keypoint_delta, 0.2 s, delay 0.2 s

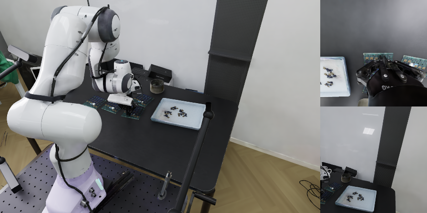R -201 842 975, 0 100 0, -95 0 31, 9. Camera 862, -1 63 78, 100 1 0

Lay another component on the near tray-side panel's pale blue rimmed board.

R500500500525500492475500508
